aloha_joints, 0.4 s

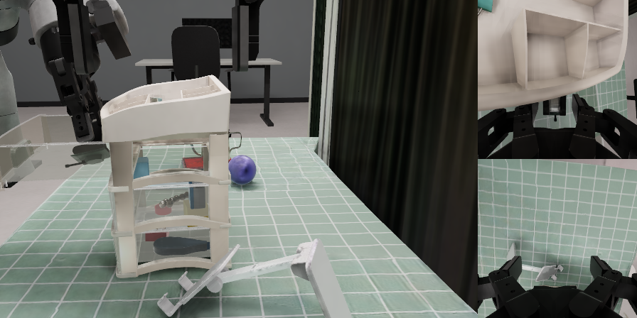R joints -8 -10 -12 -128 -2 119 21, 463 -421 293, 0 0 -100, -99 -10 0, 85. L joints 6 -11 -63 -150 -100 168 -10, 324 -120 175, 27 -53 -80, -5 -84 53, 43. Camera 493 -677 308, 6 96 -29, 100 -6 0
[0.113, -0.199, -1.102, -2.624, -1.745, 2.927, -0.171, 0.51, -0.134, -0.166, -0.214, -2.241, -0.041, 2.077, 0.365, 1.00]

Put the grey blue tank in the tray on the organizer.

[0.125, -0.173, -1.119, -2.611, -1.742, 2.954, -0.163, 0.04, -0.134, -0.166, -0.214, -2.241, -0.041, 2.077, 0.365, 1.00]
